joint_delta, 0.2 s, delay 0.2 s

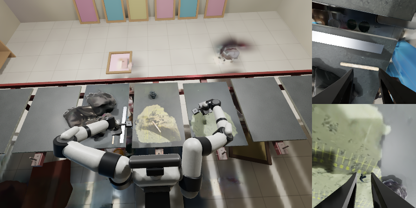R joints -36 46 -33 -62 -38 -22 -69, 495 -386 16, 0 -2 -100, 94 34 0, 22. L joints -82 64 -102 -111 24 38 -38, 322 265 102, 0 0 -100, -98 -19 0, 39. Camera -131 -14 1196, 53 1 -85, -3 -100 -2

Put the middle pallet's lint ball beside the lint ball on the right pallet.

R500498500499501493505501 L500500500500500500500501
